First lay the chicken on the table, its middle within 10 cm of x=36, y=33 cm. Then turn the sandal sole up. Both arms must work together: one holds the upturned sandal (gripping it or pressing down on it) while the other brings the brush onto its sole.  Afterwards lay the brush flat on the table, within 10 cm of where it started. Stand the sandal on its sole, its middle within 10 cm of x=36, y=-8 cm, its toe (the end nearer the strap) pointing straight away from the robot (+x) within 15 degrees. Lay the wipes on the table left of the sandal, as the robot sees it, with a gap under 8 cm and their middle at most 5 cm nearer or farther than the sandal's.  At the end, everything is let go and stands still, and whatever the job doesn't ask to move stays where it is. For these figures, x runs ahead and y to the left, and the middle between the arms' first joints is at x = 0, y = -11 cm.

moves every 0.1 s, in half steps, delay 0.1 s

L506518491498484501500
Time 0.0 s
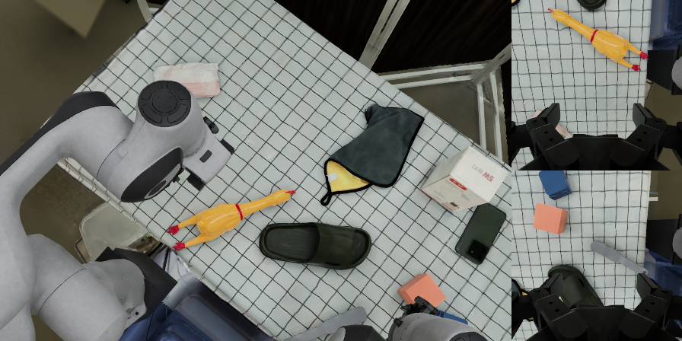C578 R563738223498600500435499424085e489652131 L469737303497600500435498424085e394651213

L510534480500468503500
L522570463499444506500
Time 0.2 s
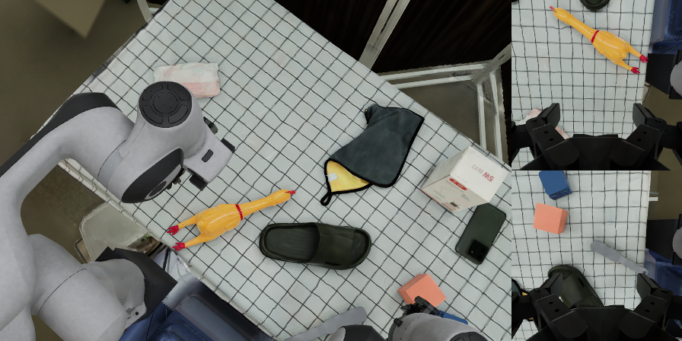C578 R563738223498600500435499424085e489652131 L470739302496600499442497419085e394651213

L528590454500426507500
L529610445499418508500
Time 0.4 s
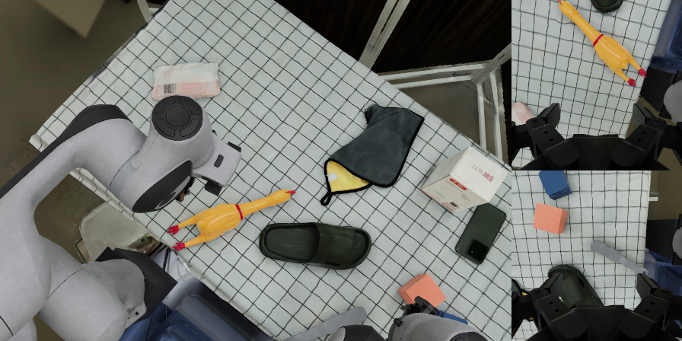C578 R563738223498600500435499424085e489652131 L472747297494600498463496407085e397650213

L529616445502418509500
L525616448503422510500
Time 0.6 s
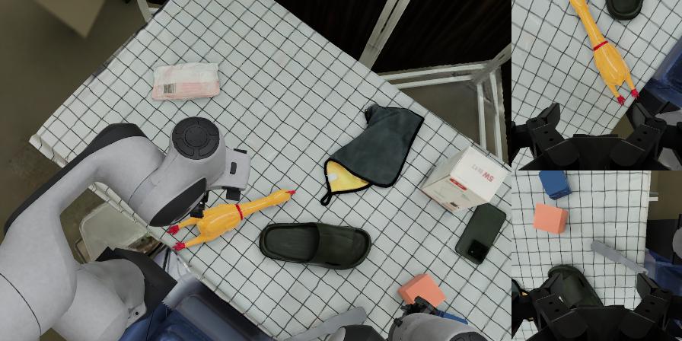C578 R563738223498600500435499424085e489652131 L474758291492600495494495400085e403649215

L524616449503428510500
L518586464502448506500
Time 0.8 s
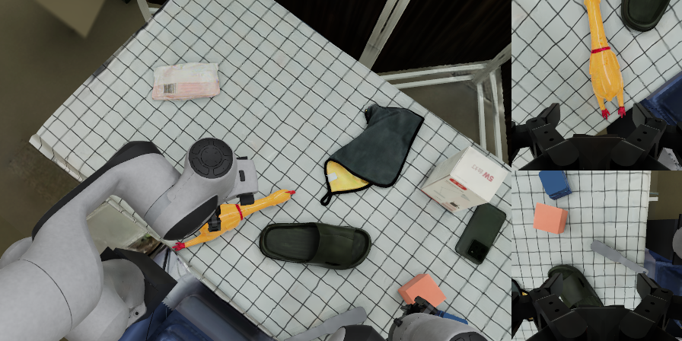C578 R563738223498600500435499424085e489652131 L476771285489599493523496403085e409647218

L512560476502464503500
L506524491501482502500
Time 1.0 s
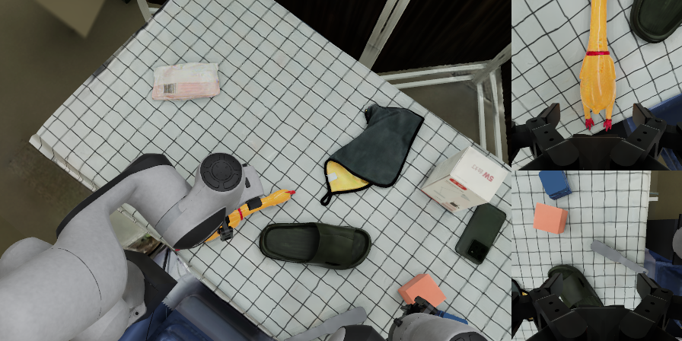C578 R563738223498600500435499424085e489652131 L478779282489599492539497408085e415646223

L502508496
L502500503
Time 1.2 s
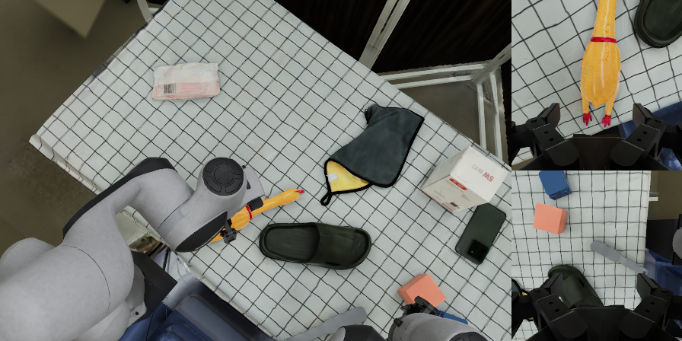C578 R563738223498600500435499424085e489652131 L478781281488599492543498410085e416645224

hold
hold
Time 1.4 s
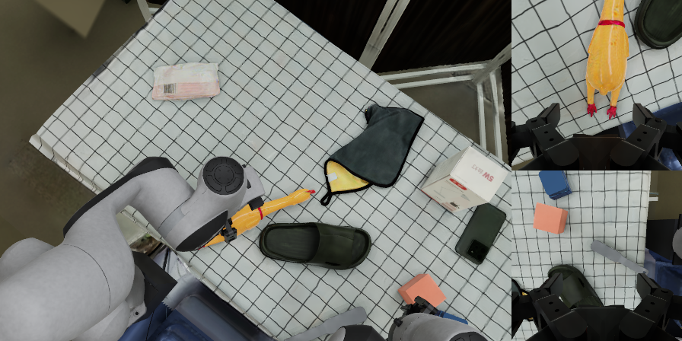C578 R563738223498600500435499424085e489652131 L478781281488599492544498410085e416645224

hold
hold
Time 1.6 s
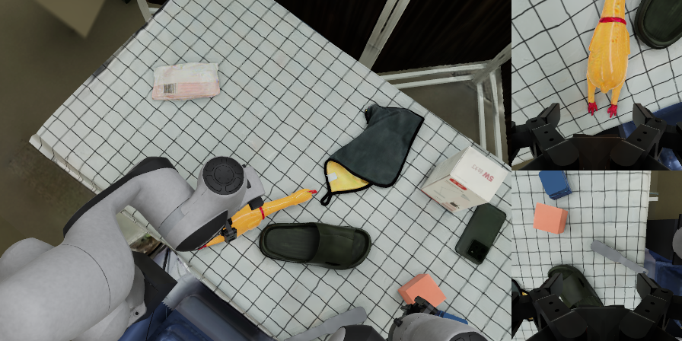C578 R563738223498600500435499424085e489652131 L478781281488599492544498410085e416645224

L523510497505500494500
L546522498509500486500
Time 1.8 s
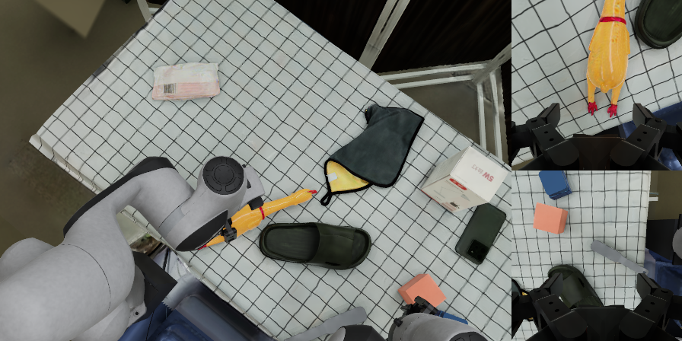C578 R563738223498600500435499424085e489652131 L479781281489599493543498410085e417645225

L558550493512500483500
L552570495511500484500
